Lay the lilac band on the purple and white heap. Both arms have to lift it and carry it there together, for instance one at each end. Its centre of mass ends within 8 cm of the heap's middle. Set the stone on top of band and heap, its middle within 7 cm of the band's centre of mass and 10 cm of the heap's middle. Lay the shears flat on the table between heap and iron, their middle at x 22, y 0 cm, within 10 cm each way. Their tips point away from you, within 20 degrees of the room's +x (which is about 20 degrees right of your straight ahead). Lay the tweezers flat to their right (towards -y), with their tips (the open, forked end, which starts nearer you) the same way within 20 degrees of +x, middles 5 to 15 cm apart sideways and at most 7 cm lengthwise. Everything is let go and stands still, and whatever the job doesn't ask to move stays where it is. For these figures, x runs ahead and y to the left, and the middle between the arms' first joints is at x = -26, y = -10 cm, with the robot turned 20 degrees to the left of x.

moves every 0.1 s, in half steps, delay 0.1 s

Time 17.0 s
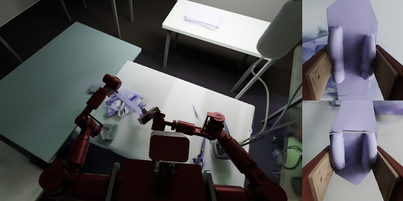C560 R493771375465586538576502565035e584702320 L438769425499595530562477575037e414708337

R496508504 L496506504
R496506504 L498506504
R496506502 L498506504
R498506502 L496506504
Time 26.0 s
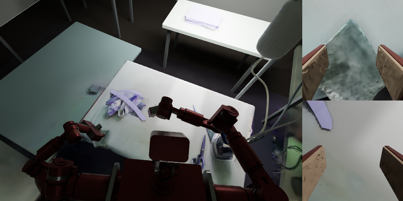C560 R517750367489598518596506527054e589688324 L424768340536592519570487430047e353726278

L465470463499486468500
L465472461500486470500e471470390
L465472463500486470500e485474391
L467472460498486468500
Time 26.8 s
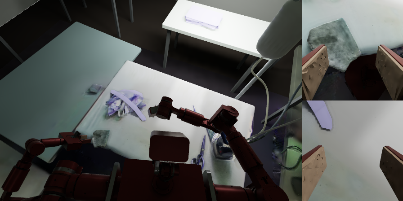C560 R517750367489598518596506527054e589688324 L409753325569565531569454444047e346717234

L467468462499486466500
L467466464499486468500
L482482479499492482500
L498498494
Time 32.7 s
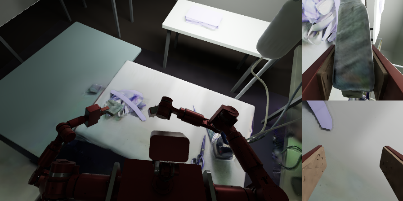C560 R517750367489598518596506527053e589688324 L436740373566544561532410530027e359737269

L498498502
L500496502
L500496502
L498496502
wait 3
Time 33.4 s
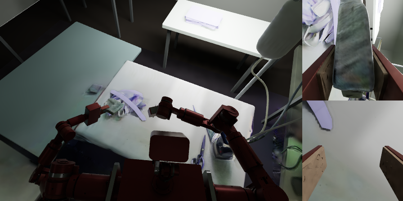C560 R517750367489598518596506527053e589688324 L437739374566544561532410530027e362738273

L505510516498498500490e511508511
L520538555494490500490e541528541
L545564593490486503490e578542574
L575568610490486507490e604540598
L597556607493488509490e614528603
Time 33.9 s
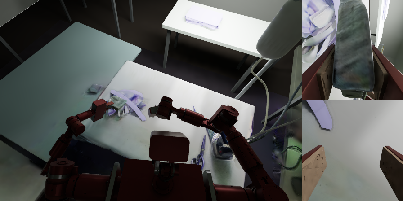C560 R517750367489598518596506527053e589688324 L443750388560549563531413538027e371743282

L593534587497492510490e601512588
L566514553499496508490e567500557
L528500520e526498524
L504498504
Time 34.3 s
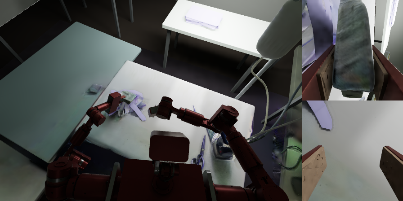C560 R517750367489598518596506527053e589688324 L459757404554554565534416542027e389746297

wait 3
L500502500
L500504500
L500506500
L500506498
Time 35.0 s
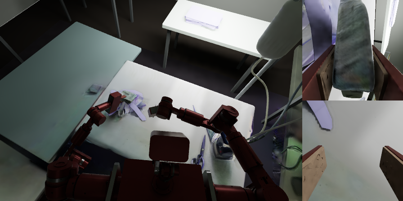C560 R517750367489598518596506527053e589688324 L459757404554554565534416542027e389746298

L500504500
L500504500
L500506500
L500506500
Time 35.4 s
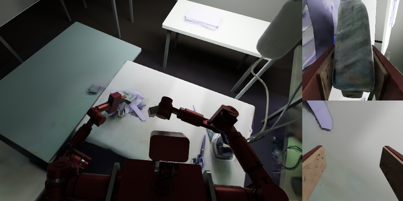C560 R517750367489598518596506527053e589688324 L459758404554554565534416542027e389746297

L500504500
L500506500
L502506500
L502504500
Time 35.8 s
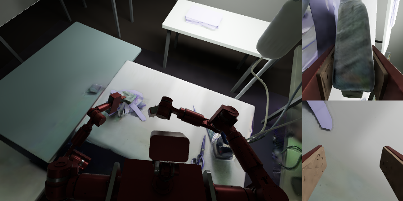C560 R517750367489598518596506527053e589688324 L459760404553554565534416542027e389747297

L500504500
L500506500
L500506498
L500506498
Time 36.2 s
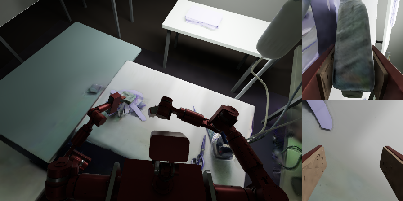C560 R517750367489598518596506527053e589688324 L459760404553554565534416542027e389747296

L500506500
L500500500
L500500500
hold
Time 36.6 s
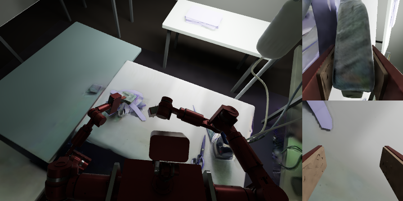C560 R517750367489598518596506527053e589688324 L459761404553554565534416542027e389747296

hold
L498504496500500500514
L496504494500500500514
L496504494500500500523
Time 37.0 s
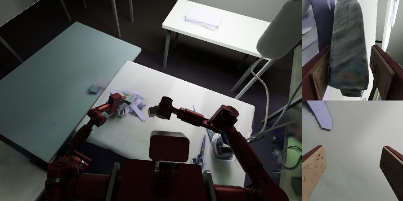C560 R517750367489598518596506527053e589688324 L459761403554553565533415542039e389747296

L496502494500500500514
L494502494500500500519
L493504492500500500516
L491506489
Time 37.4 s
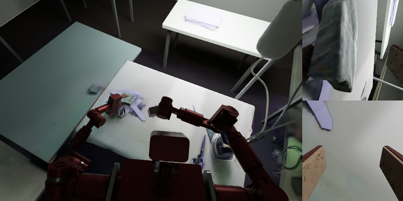C560 R517750367489598518596506527053e589688324 L458761402554553565533415541072e388748294

L489508487
L487510485
L487508483
L487508483
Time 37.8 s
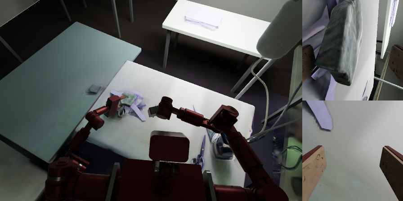C560 R517750367489598518596506527053e589688324 L455762399554553566533415541074e386748291

L487510483
L484510481
L484510481
L476488476
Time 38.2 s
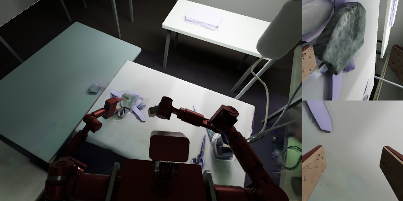C560 R517750367489598518596506527053e589688324 L453763396554552566533415540074e383748287

L465466469
L451452458
L444444450
L442442448
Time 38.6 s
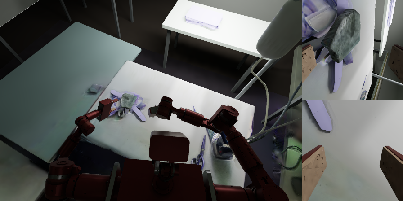C560 R517750367489598518596506527053e589688324 L444754388554552566533414540074e375746282

L440440449
L464468471
L491496493
hold
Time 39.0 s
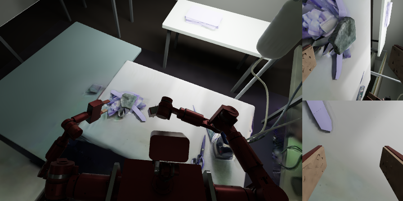C560 R517750367489598518596506527053e589688324 L434743381554552567533414540074e366741277

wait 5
R498500500e500498500
R494496502506502502500e504492502
R486494505512502503500e510484505
R482494503516500505500e512474505
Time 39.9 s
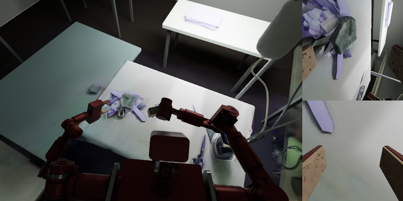C560 R516749367488597521596506526053e590687325 L435744380554552566533415540074e366741277

R480494496519500507500e519466507
R483500487519498507500e521458506
R490512477517498507500e525450506
R501524464511498507500e526444504
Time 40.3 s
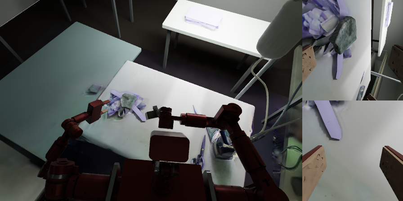C560 R512749364483593534596508527053e594679326 L435744380554552566533415540074e366741277

R522538452504498506500e528440502
R548552442498500504500e530434500
R575562432492504501500e530430496
R605566428486510497500e527428492
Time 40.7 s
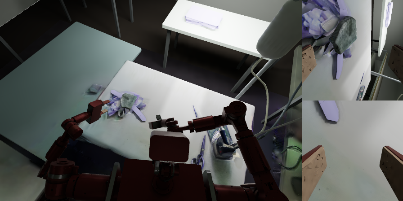C560 R521761350479592534596513525053e601664326 L435744380554552566533415540074e366741277

R630566424481516493500e527426488
R652558420477522490500e525428484
R662544421475528488500e523430480
R666530423475534488500e520434478
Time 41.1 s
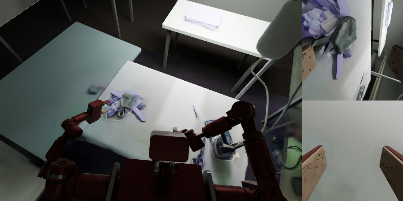C560 R548773334488597521599510509053e606651324 L435744380554552566533415540074e366741277

R661516423477538488500e518438477
R645502428479538488500e514446477
R623494434483536489500e512454479
R598490446487532491500e509464481
